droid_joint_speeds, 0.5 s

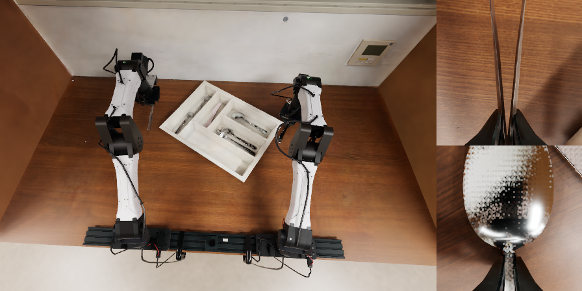R joints -6 158 152 -86 0 22, 502 -312 16, -5 0 -100, -49 -87 3, 8. L joints 4 147 147 -77 -1 2, 541 298 83, 19 2 -98, 5 -100 -1, 9. Camera -29 -22 819, 45 2 -89, 5 -100 0

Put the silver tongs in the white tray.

[0.05, -0.23, -0.05, -0.03, 0.01, -0.33, 1.00, -0.24, -0.37, -0.65, 0.20, -0.12, -0.59, 1.00]
